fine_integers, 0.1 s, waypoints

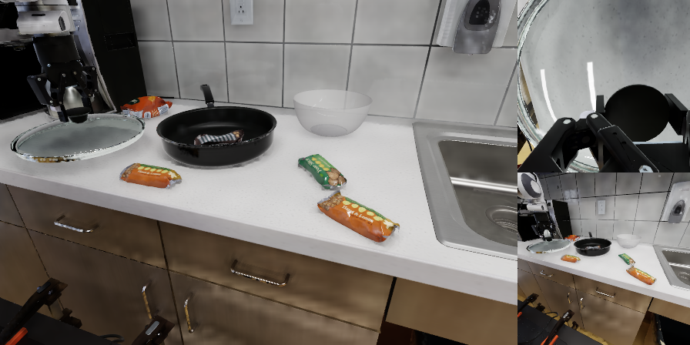R 512 280 91, 1 0 -100, 99 -11 1, 59. Camera 9 -336 293, 83 30 -47, 33 -94 -2
51190,27971,9103,23407,20890,90,5889

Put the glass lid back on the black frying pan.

51262,28238,10685,23340,21042,-85,1813
